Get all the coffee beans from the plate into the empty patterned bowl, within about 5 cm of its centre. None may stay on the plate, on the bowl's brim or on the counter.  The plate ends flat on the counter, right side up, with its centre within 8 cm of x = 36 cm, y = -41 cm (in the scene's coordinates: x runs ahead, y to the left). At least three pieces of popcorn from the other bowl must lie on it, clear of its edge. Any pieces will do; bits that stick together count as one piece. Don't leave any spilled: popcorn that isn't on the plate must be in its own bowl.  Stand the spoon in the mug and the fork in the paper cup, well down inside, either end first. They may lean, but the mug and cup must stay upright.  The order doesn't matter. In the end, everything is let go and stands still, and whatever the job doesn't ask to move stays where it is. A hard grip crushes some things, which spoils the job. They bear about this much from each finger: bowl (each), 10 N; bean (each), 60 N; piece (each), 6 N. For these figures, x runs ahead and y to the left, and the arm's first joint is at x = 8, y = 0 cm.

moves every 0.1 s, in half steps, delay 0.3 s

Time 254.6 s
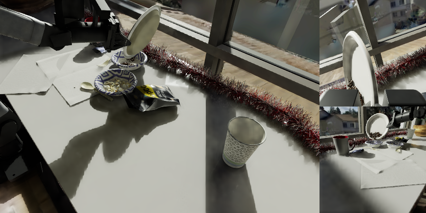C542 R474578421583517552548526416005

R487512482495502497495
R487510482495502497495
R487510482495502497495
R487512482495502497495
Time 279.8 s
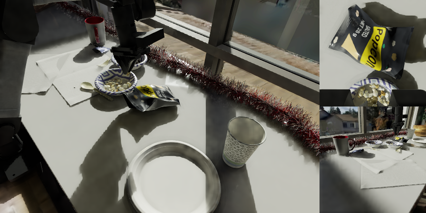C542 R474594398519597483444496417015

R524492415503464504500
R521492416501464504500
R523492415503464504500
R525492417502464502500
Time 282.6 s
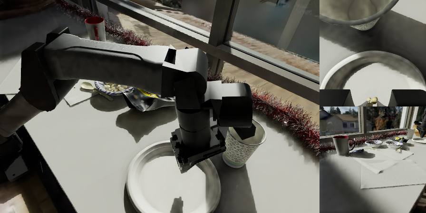C542 R514606318523597505528498404015

R504532485
R494534489505496505500
R492538491505498507500
R492542491505498507500
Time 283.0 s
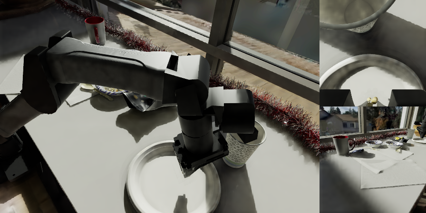C542 R516608316526596505529497404015

R493542493505498507500
R491538493505498507500
R489536494506498509500
R489536494506498509500
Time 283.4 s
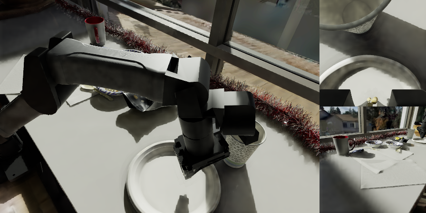C542 R517608316526596505529497404015

R489534494505498507500
R489528494505498507500
R491522495503498506500
R496514499
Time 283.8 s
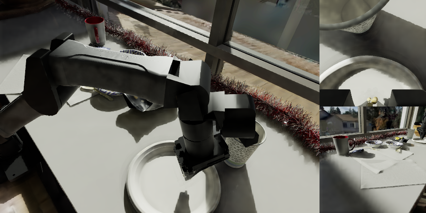C542 R517610315525597506529498404015

R496510503
R496508503
R498506502
hold
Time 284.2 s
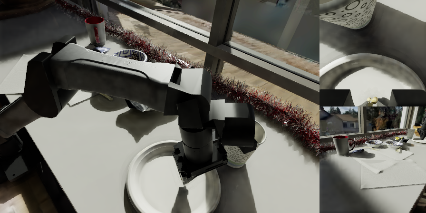C542 R516612314523597507530500405015

R504498499
R504498499
R504498499
R504496499
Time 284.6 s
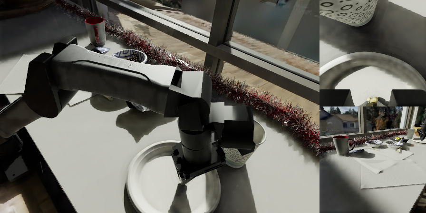C542 R515613315522597508530501405015

R504496499
R504496499
R504494499
R504492499
R504494499
R504494499500500498515
R502494500500500498515
R502496500500500498507
hold
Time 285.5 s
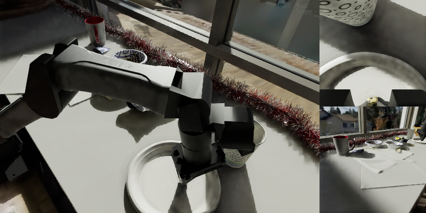C542 R515613315522597508530501405022

hold
hold
hold
R504476499499500494500
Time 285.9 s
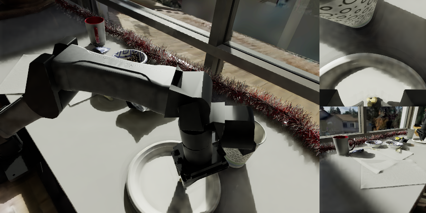C542 R516613315523597508530500405030

R508452499498500488500
R505436503498498486500
R502418510495498485500
R487402531498494486500
R471392547498492490500
R460386576499486492500
R449394596499482496500
R445416594500482500500
R447434584500486502500
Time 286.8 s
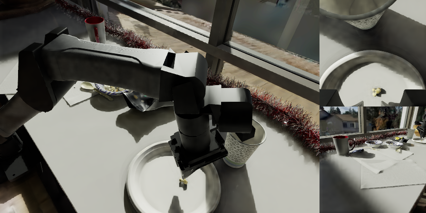C542 R514604318525597508533499405030

R451448569500490502500
R446460568500492502510
R441464571500492502510
R443464570500492500505
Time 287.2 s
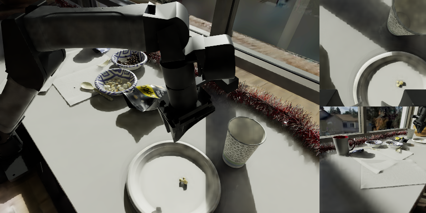C542 R508593333524596511544499410030

R447470572499492496500
R447480570499494496500
R442486568498494498500
R443488570498494498500
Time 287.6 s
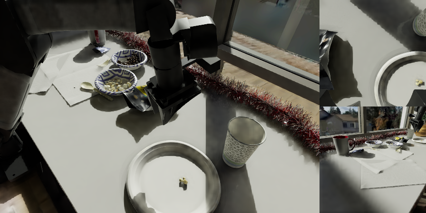C542 R500590347521597513551501414040

R442490568498494498500
R442490566498494498500
R442490564498494498500
R444490564497494496500
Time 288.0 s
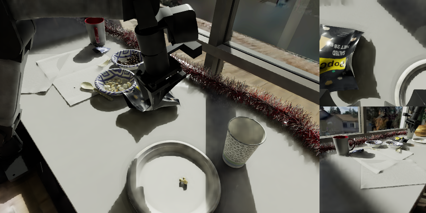C542 R493590358520597515557501418040

R444490564497496496500
R444492564497496496500
R443492562498496498500
R445494560498496498500
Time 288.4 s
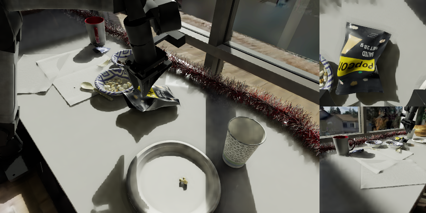C542 R485591371518597517563501423040

R445494562499496496500
R445496562499496496500
R447496557497498496500
R456504550498500498500
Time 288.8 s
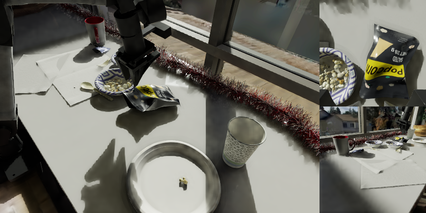C542 R478592384516597518569502428040

R464512542498502498500
R471516531
R475516520496504501500
R482520513496504501500
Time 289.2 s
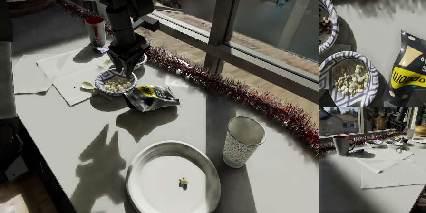C542 R471593396516597519573501432040

R487524508494504501500
R487526504494504501500
R487528504494504501500
R488530502492504503500
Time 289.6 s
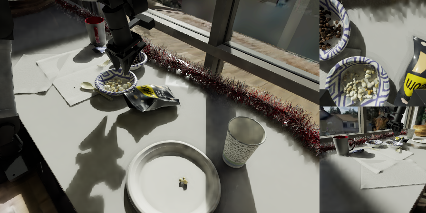C542 R468595401517596521574501433040

R488524498492506503500
R490526500492506503500
R492528501492504503500
R490530500492504503500
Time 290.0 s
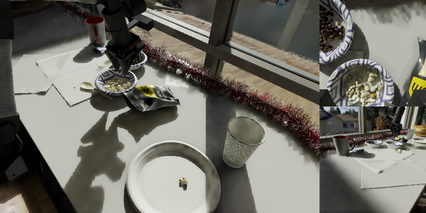C542 R467597403517596521574501433040

R491526495492504503500
R490520491492504503500
R492518491492504503500
R492518491494504503500
